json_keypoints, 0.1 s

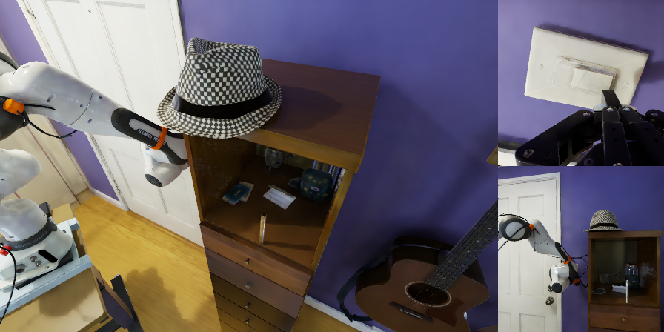R 693 -52 -321, 92 39 1, 10 -21 -97, 0. Camera 255 -813 202, 50 59 -64, 76 -65 1
{"arm": {"points": [582.3, -98.9, -322.5, 691.9, -50.4, -311.2, 694.0, -54.6, -330.7]}}

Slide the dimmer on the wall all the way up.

{"arm": {"points": [590.0, -107.3, -339.0, 699.6, -58.5, -329.5, 701.6, -63.2, -348.8]}}
